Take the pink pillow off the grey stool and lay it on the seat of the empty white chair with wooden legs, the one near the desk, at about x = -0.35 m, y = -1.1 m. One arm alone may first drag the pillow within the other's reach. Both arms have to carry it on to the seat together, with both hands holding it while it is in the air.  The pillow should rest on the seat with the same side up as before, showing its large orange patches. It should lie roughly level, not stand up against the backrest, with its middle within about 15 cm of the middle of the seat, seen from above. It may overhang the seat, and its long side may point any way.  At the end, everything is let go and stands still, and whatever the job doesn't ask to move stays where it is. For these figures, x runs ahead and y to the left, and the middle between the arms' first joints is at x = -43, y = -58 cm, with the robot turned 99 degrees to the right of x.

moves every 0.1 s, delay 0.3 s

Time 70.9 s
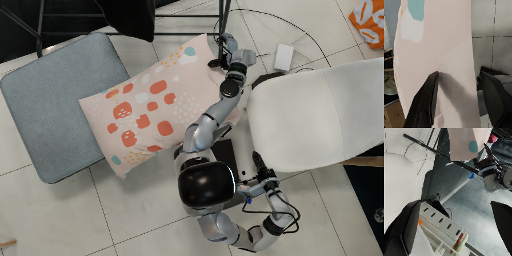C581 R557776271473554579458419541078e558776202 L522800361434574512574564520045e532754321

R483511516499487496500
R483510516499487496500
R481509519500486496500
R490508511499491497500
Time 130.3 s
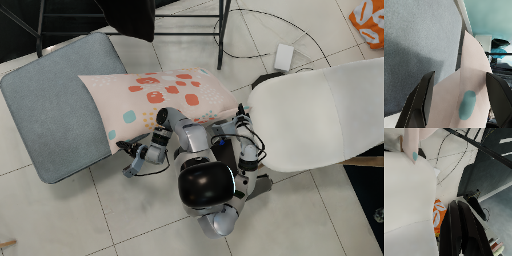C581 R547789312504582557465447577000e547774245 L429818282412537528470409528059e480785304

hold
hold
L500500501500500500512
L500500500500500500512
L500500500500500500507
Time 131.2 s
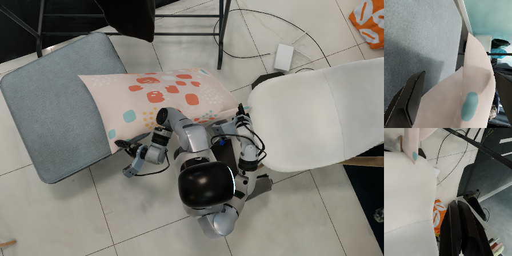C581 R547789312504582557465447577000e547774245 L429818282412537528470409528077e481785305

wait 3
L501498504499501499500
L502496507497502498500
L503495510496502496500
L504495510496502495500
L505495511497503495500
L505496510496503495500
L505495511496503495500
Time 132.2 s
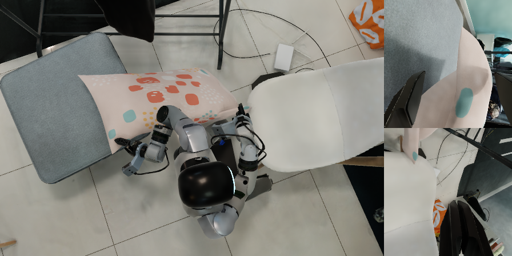C581 R547789312504582557465447577000e547774245 L429816285413540528469410531077e481783307

L504495511496502496500
L505495510496502496500
L504495511497503496500
L503497507497502496500e498491507
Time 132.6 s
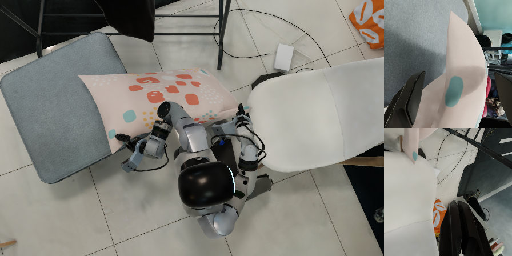C581 R547789312504582557465447577000e547774245 L430814288416546529465413535077e482781310

L502499504499501498500e497492505
L502501501
L503503500
L501501502
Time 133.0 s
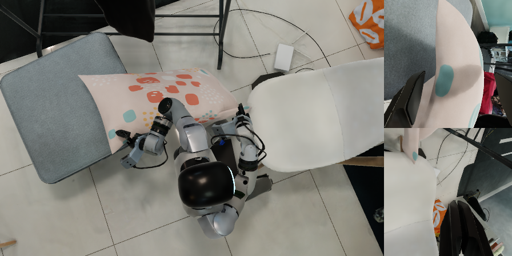C581 R547789312504582557465447577000e547774245 L431812291418548529464415538077e482780312

L501501502
L500501502
hold
hold
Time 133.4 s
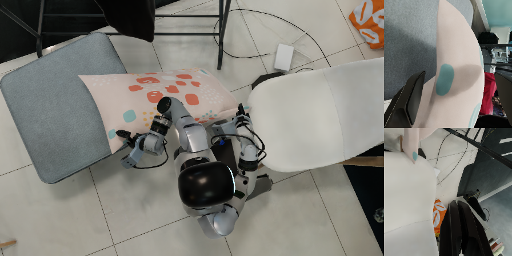C581 R547789312504582557465447577000e547774245 L432813291418549529463416538077e482779312

hold
hold
L497502501
L493503502
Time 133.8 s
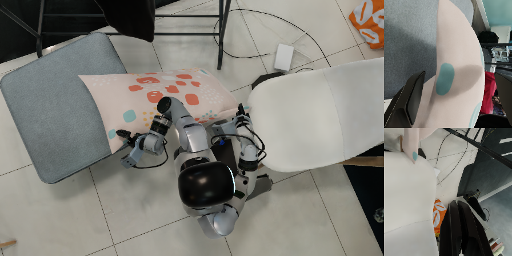C581 R547789312504582557465447577000e547774245 L432813291418549529463415538077e482778312

L491504503
L492504503
L494504503500500499500
L493503502
L492503502
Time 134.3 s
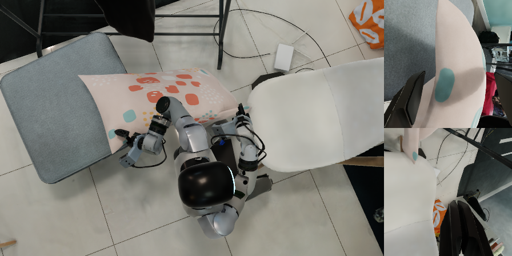C581 R547789312504582557465447577000e547774245 L429815292418550530463416538077e480777313

L493503502
L495502502
L497500501
L498499500
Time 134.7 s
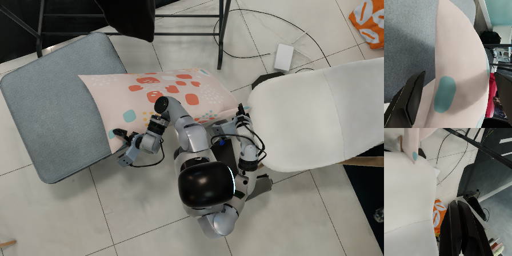C581 R547789312504582557465447577000e547774245 L427816293419551530461416539077e479777313

L498498500
L498498500
L498498500
hold
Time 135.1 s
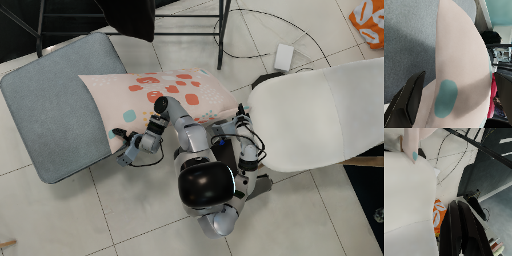C581 R547789312504582557465447577000e547774245 L427816293419550530462416538077e479776312

hold
hold
hold
L500500500500501500495
L500500500500501500495
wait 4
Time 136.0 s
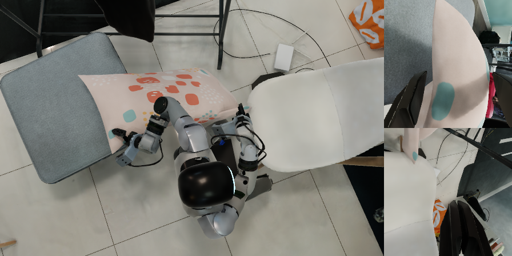C581 R547789312504582557465447577000e547774245 L426816293419550530462416538073e479776312

L501500500500500500495
L501500500500500500495
hold
hold
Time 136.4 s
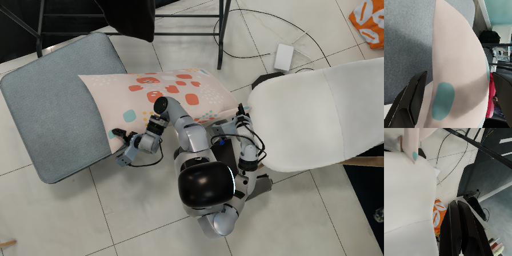C581 R547789312504582557465447577000e547774245 L427816293419550530462416539071e479776312

hold
hold
L500500499500500500495
L500500500500500500495
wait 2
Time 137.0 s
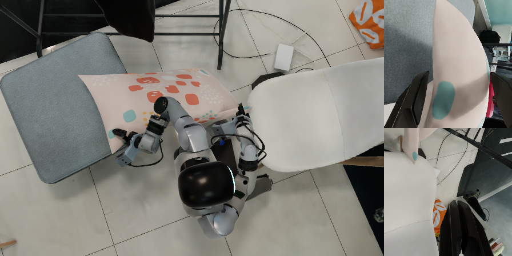C581 R547789312504582557465447577000e547774245 L427816293419550530463416539067e479777312

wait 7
L500501500500500500493
L500500500500499500493
L500500500500500500494
L500500499500500500504
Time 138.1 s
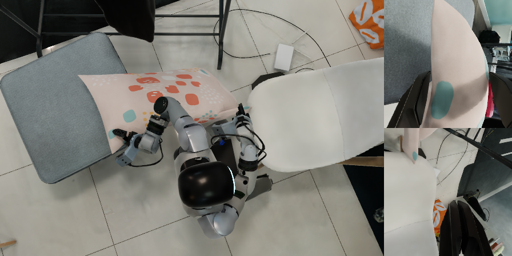C581 R547789312504582557465447577000e547774245 L427816293419550530463416539064e479777312

hold
hold
hold
hold
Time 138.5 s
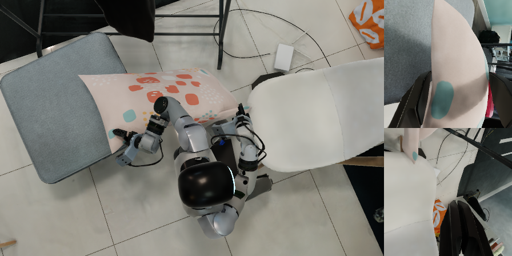C581 R547789312504582557465447577000e547774245 L427816293419550530463416539063e479776312

hold
L500500500500500500490
hold
hold
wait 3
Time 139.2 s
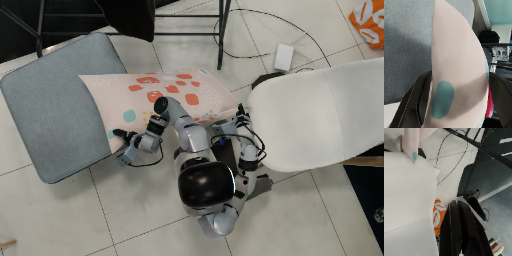C581 R547789312504582557465447577000e547774245 L427816293419550530463416538061e479776312

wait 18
L500500500500499499490
hold
L500500500500498498490
L500500499500497497490
L500501499500497497490
L500500499500497498490
L500500499500498498490
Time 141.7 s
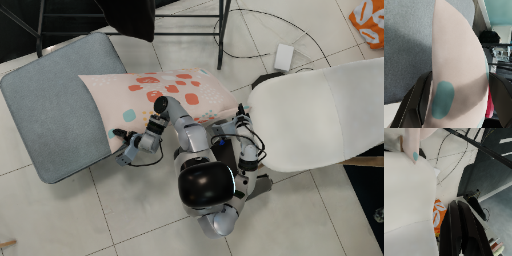C581 R547789312504582557465447577000e547774245 L427816293419551529461416538061e479776313

L500500499500498497490
hold
hold
hold
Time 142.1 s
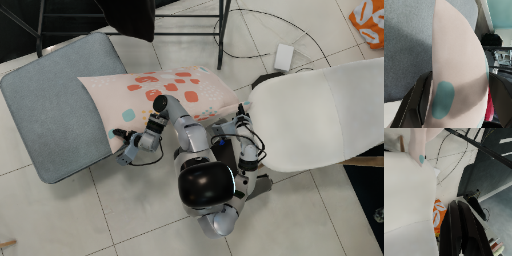C581 R547789312504582557465447577000e547774245 L427816293420553527458417537061e478774314

hold
R501502498500501501514 L498500499
R503505495500501503512 L496501499500500499490
R505508490499502505520 L493501498500501498490
R506511487499502507512 L490501497500502497490
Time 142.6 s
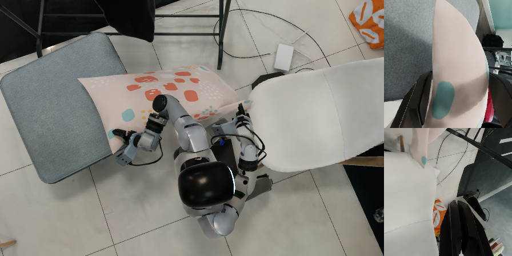C581 R547789312504582557465447578002e547774245 L427816293420554527457418537061e478774313

R505511486499501509519e512506484 L489501495500502496490
R506511486499501509513e514504482 L489502495500502496490
R504512486499501510519 L490502494500502497490
R500511487500500511513 L491502494500502497490
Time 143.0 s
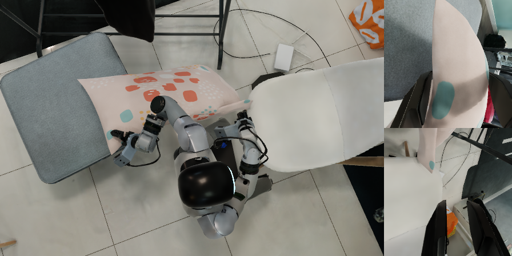C581 R550793308500583556472446580027e548777242 L424816292423557528454419537061e476774312

R503512486499501510519 L491502492500502496490e487495489
R505510486499501509513 L491503492500502496490e486494488
R505510487500501509519e511500483 L492504492500502496490
R505510488500501509513e512498483 L493504493500503496490
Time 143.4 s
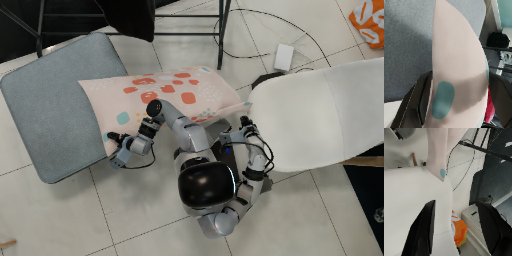C581 R552799302492584554480446582051e552779236 L421817290425560529451421537061e472774308

R501508491500500507507 L495503494499502497490
R497504495500499507509 L497503495499502497490
R500505494500500506508 L497503496499502497490
R502505494499501505505 L497503494499501497490
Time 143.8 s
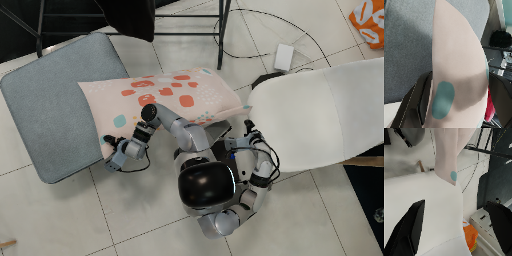C581 R554802298486583553487445583069e554780230 L418817287428562531449422537061e468772304

R503505494500501505500e506497491 L497503494499501497490e492493494
R503502496500501504500e507495493 L499503496e493493495
R502504495500500504500 L499503496
R499503497500500504500 L499503496499502498490
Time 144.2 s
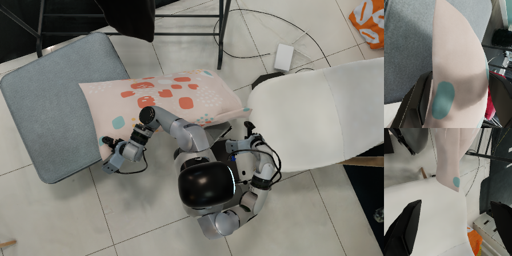C581 R555804296482583553490445583077e555780228 L417818286430564532448424538061e466772302

R502503496500501504500 L498503496
R501502498 L499502496
L500502498
L500501498
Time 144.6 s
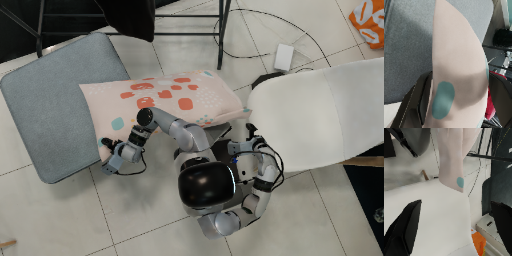C581 R556806294479583552493446584077e556779227 L416818285431564532447424538061e465771301

L500501498
L500501498
L500501498
L500501498
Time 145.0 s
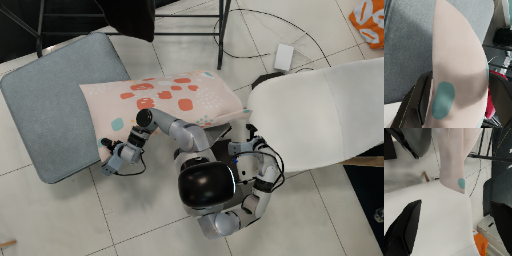C581 R556806294479583552493446584077e556779226 L416818284431564533447424538061e465771300

L501501498
L501501498
hold
hold
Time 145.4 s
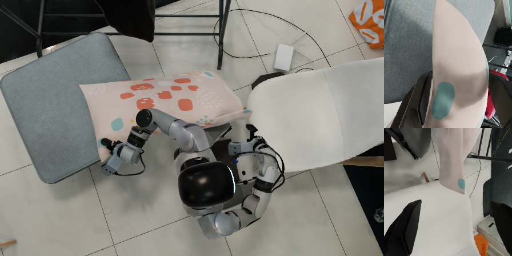C581 R556806294478582552494445583077e556779226 L416818284431565533447424538061e464770300

hold
L499502498
L497503498499500498490
L494504497500501497490
L492505497500501497490
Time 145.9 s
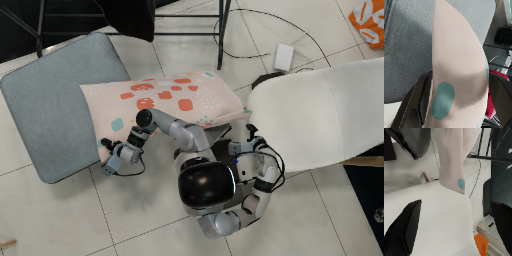C581 R556806294478582553494445583077e556779226 L416818284432565533447425539061e464770299

L491506498501502496490
L490506497501502496490
L490506498501502496490
L491506499501502496490
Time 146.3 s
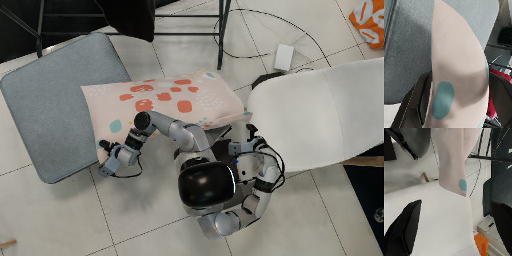C581 R556806294478582553494445583077e556779226 L414819283434568533445427541061e462769297

L491505499500502496490
L491505499501502496490
L491505498500502496490
L490504500501502496490
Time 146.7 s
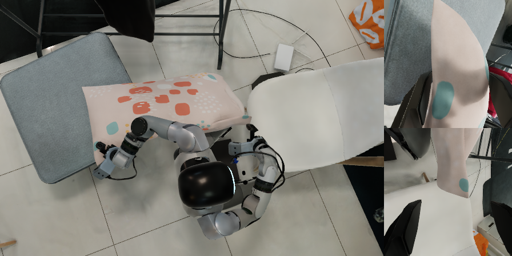C581 R556806294478582553494445583077e556779226 L410821281438571534443430542061e460768292

L490504500500502496490
L491503501501502496490
L493503502501501497490
L494502503501502497490
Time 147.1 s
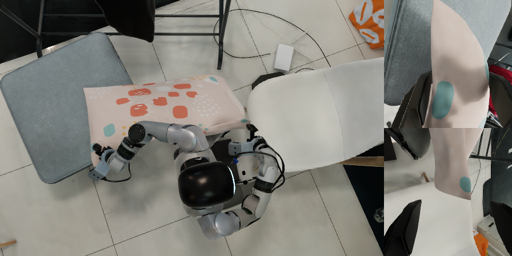C581 R556806294478582553494445583077e556779226 L407822279442574535440433543061e459767286

L493502503501502497490
L493502504501502498490
L494502503501501498490
L495502503501501498490
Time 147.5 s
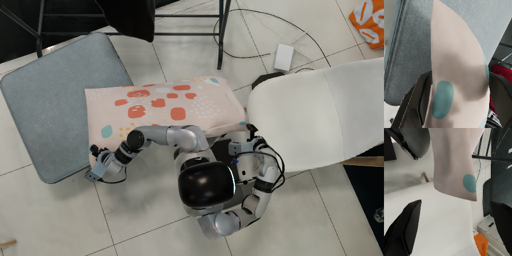C581 R556806294478582553494445583077e556779226 L405823278445576536439435545061e458766281

L497501505
L498500505
L499499504
L500499505
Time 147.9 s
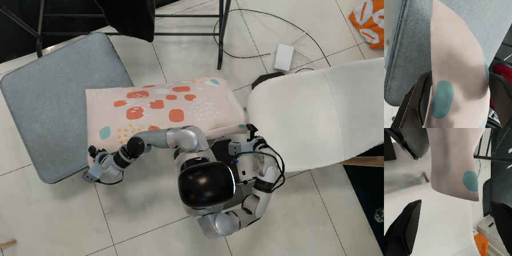C581 R556806294478582553494445583077e556779226 L403824277447577536438436546061e458766277

L500499504
L500499504
L500500504
L500499504
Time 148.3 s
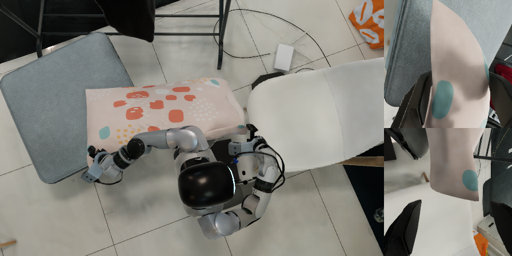C581 R556806294478582553494445583077e556779226 L403824277447577535438436546061e458766276

L500499504
L500499504
L500499503
L500499503
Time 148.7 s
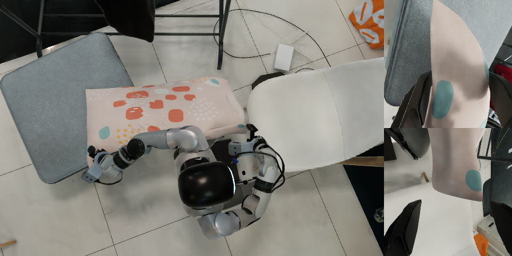C581 R556806294478582553494445583077e556779226 L403824277447577535437437546061e458766276

L500500503
L500500502
L499499502
hold
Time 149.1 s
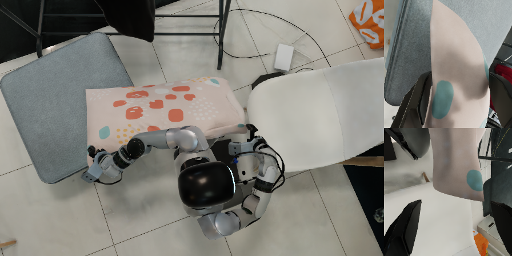C581 R556806294478582553494445583077e556780226 L403824277448577535437437546061e458766276

R496501501500501497500
R493503502499503495500
R491505502499504492500
R490506502498505491500
R490507502499505491500
R490507503499505492500e496504501
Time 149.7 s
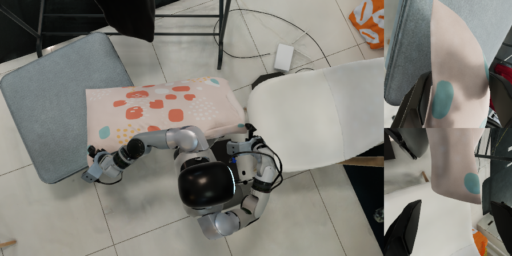C581 R554806295482583553494445583077e555781226 L403824278448577536437437545061e458766276

R494510505499503494500e499501502
R495513507499501496500
R497514508
R500514507
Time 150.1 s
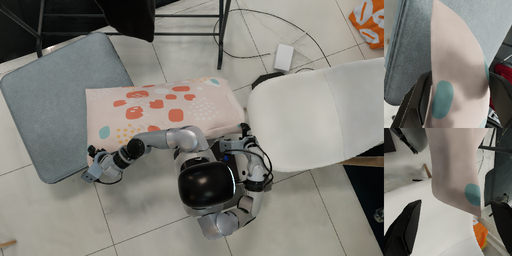C581 R551808296492584553494447584077e553783227 L403824278448577536437437545061e458766276

R500512506
R500508503
R500507503
R500507504
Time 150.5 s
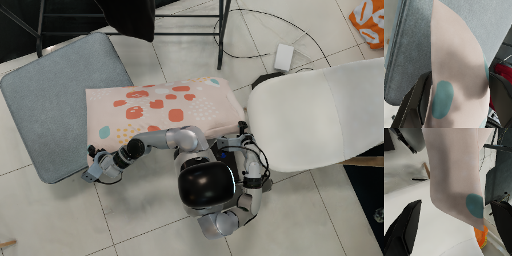C581 R550812298492585553495447585077e552783228 L403824278448577536437437545061e458766276

R500509504
R499508504
R499506502
R499504501
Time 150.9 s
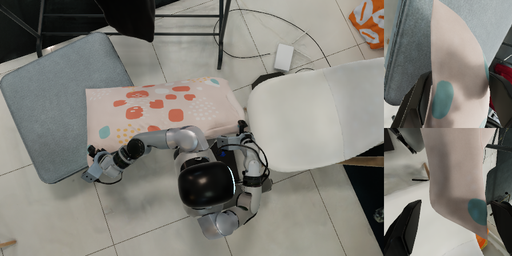C581 R550814299493585553495447585077e552783229 L403824278448577536437436545061e458766276

R500502500
R500502500
hold
hold
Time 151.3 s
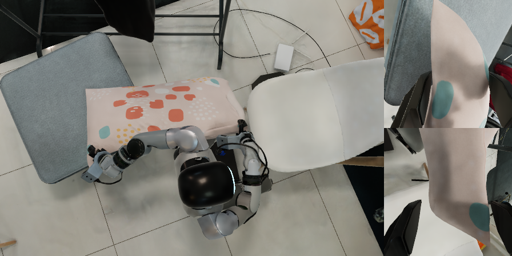C581 R550815300493585553495447585077e551783229 L403824278448577536437436545061e458766276

hold
hold
hold
hold
R499504502
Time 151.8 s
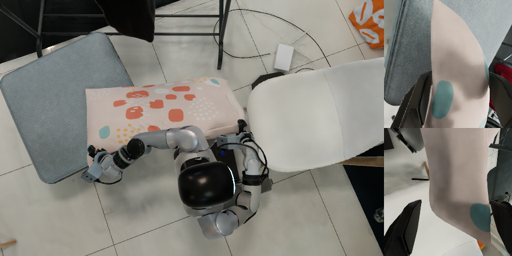C581 R550816300494585552494447585077e551783230 L403824278448577536437436545061e458766276

R499507504
R499510505
R499511505
R500511505
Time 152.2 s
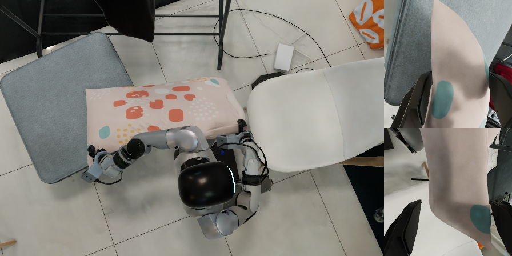C581 R550817301494585553494447585077e551783230 L403824278448577536437436545061e458766276

R500511505
R500511504
R501510503
R501509502
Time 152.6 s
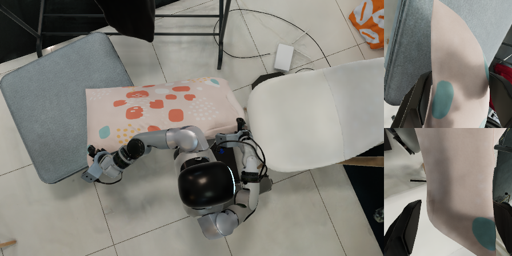C581 R550820303493584553494446584077e550783232 L403824278448577536437436545061e458766276

R501508502
R502508502
R502508502
R502506502
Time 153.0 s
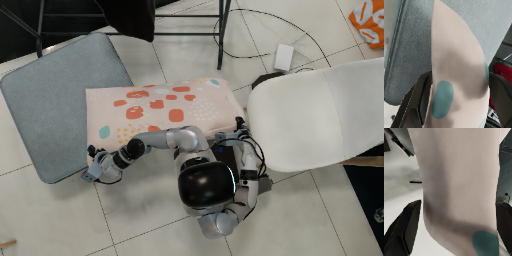C581 R549823304493584553494446584077e549783233 L403824278448577536438436545061e458766276

R502503501 L501501499
L501501498
L501501499
L501502499
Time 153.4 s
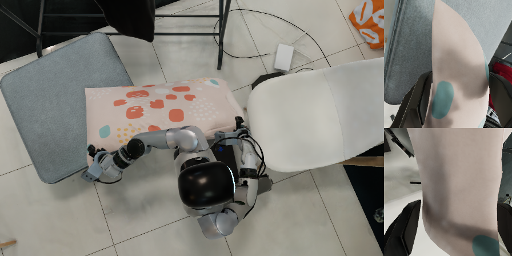C581 R549825305493585553494447585078e549783234 L403823279447577537438436545061e458766276

L501502499
L501501499
hold
L501501499
L501502499
L501502499
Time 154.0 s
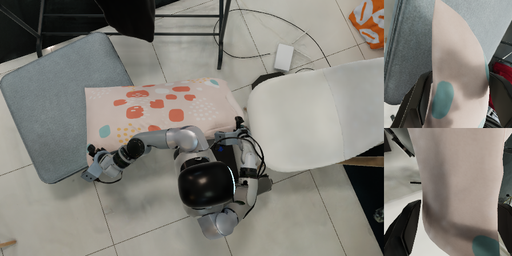C581 R549825305493585552493447585078e549783234 L403823279447577537438436545061e458766277

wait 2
R501499499504499499500
R501499498507497499500
R500498499510494498500
R500498499509493498500
R499498499510493498500
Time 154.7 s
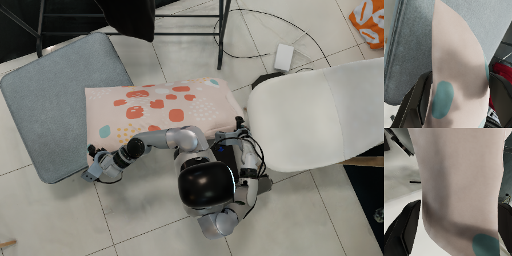C581 R550825305494583555492444583078e549783233 L403824278447577537438436545061e458766277

R498498498510493499500
R497499499510493499500
R497500500509493499500
R496503503506496500500
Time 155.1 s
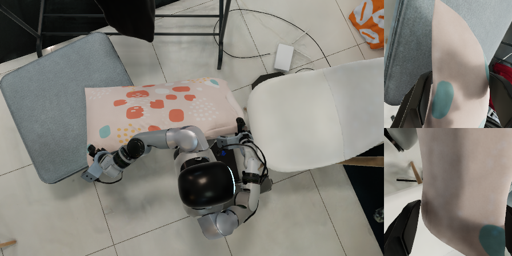C581 R551824304492577564485436575078e551784229 L403824278447577537438436545061e458766277

R496505505503498501500
R496507506
R495507505
R495505503
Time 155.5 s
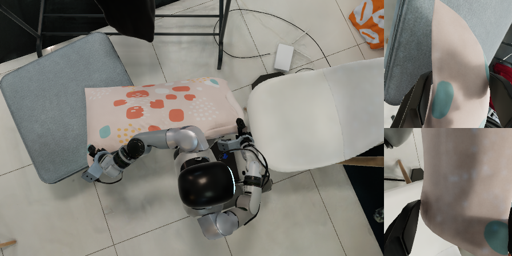C581 R551824305490572569480430569078e551784228 L403824278448577537438436545061e458766277

R496503501
R496502500
R496502500
R496501500
